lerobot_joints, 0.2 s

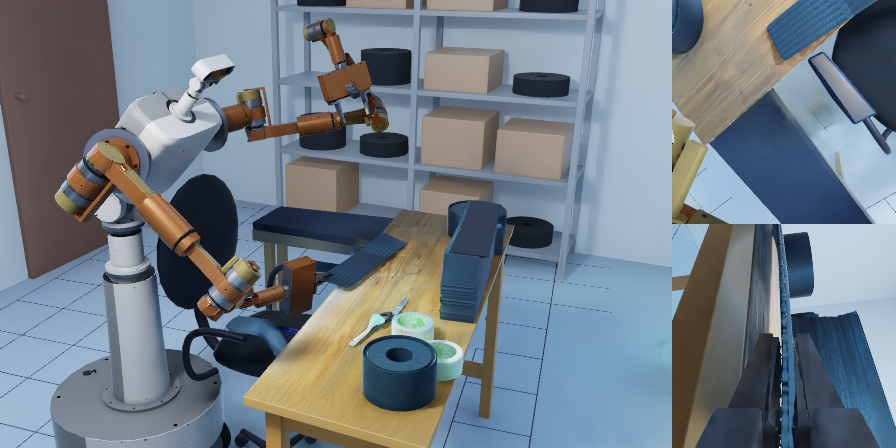R joints 0 73 -12 -93 -61 47 33, 403 91 23, 48 88 -2, 12 -4 99, 2. L joints -52 48 -64 -116 -120 149 -61, 362 454 424, 30 1 -95, -63 -74 -21, 84. Camera 1075 -1678 875, -32 88 -34, 94 34 0
{"right_j1.pos": -0.1, "right_j2.pos": 73.5, "right_j3.pos": -11.9, "right_j4.pos": -92.5, "right_j5.pos": -61.4, "right_j6.pos": 46.5, "right_j7.pos": 33.5, "right_grip.pos": 2, "left_j1.pos": -52.0, "left_j2.pos": 47.6, "left_j3.pos": -63.9, "left_j4.pos": -115.7, "left_j5.pos": -120.0, "left_j6.pos": 148.8, "left_j7.pos": -61.3, "left_grip.pos": 100}

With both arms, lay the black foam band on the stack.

{"right_j1.pos": 0.6, "right_j2.pos": 71.9, "right_j3.pos": -12.6, "right_j4.pos": -92.8, "right_j5.pos": -63.9, "right_j6.pos": 44.6, "right_j7.pos": 36.4, "right_grip.pos": 0, "left_j1.pos": -52.0, "left_j2.pos": 47.6, "left_j3.pos": -63.9, "left_j4.pos": -115.7, "left_j5.pos": -120.0, "left_j6.pos": 148.8, "left_j7.pos": -61.3, "left_grip.pos": 100}
